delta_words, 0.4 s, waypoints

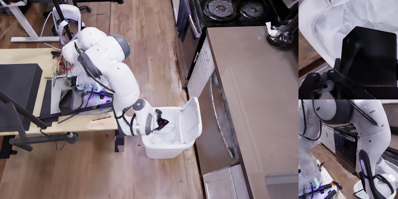R 78 1173 414, 33 94 4, 44 -18 88, 80. Camera 989, 2 89 45, 100 -2 0

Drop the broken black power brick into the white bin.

R right 49 down 76 away 26 tipnear 8 ccw 17 tipleft 6 close 41
